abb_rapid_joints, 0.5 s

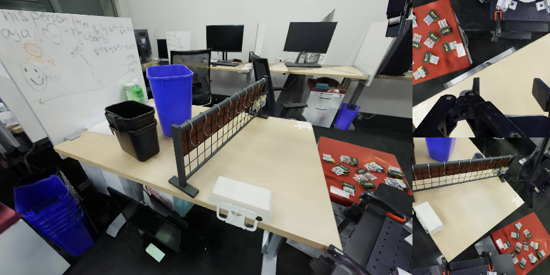R joints -3 -23 -17 -121 -9 83 -20, 327 -163 450, -25 3 -97, -2 100 4, 66. Camera 229 513 460, 67 -51 -54, -61 -79 -1
MoveAbsJ [-3.0,-23.1,-16.9,-120.7,-8.7,83.1,-19.7], vmax, fine, tool0;
g_MoveTo 65.8;

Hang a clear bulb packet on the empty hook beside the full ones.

MoveAbsJ [-4.4,-25.8,-13.1,-126.0,-21.0,90.2,-15.3], vmax, fine, tool0;
g_MoveTo 57.6;
